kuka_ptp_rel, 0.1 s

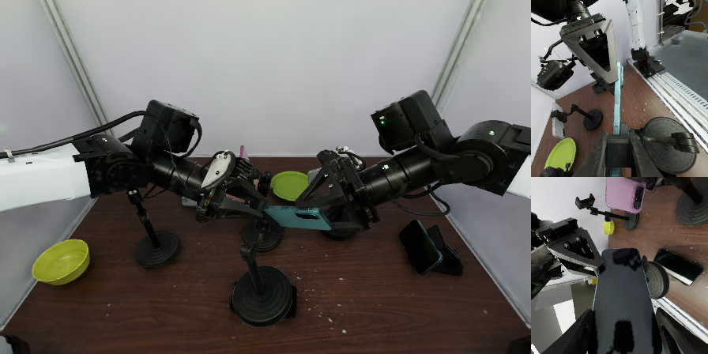R joints 43 79 74 -38 -41 50, 195 -72 276, -5 85 -52, 16 -51 -85, 71. L joints -45 89 74 -21 49 50, 209 18 273, -15 -91 -38, -90 29 -34, 24. Camera -88 6 583, 77 0 -63, 0 -100 0

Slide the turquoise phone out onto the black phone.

R: PTP_REL {A1 -0.77, A2 -1.07, A3 0.19, A4 -1.94, A5 -0.51, A6 -0.92}
R: GRIP(30.8)
L: PTP_REL {A1 0.00, A2 0.11, A3 0.28, A4 -0.38, A5 -0.10, A6 0.14}
L: GRIP(0.0)
